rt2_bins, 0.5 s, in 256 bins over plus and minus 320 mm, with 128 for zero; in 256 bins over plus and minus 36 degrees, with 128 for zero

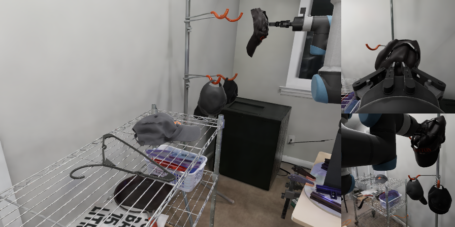R 498 -237 439, 98 21 0, 21 -98 0, 19. Camera 38 1210 406, 60 -72 -34, -77 -64 0

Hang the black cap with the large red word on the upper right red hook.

0 138 130 128 128 128 128 254
